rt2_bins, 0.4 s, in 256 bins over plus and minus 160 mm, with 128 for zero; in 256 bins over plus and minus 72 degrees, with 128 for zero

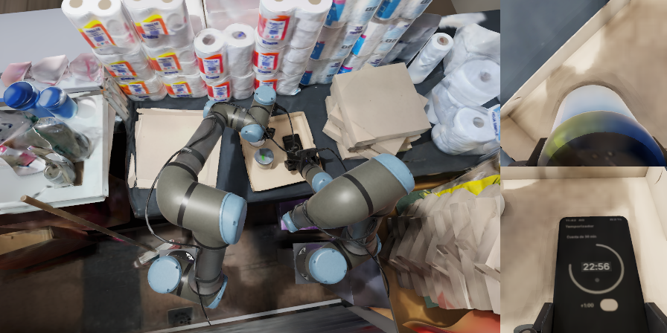R 464 -250 191, 63 12 -77, 18 -98 0, 81. L 559 -71 238, -5 3 -100, -50 -87 0, 82. Camera 78 3 1381, 28 -3 -96, -5 -100 2

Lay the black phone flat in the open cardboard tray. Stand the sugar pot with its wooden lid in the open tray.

0 128 128 128 128 128 128 124 128 128 128 128 128 128 121
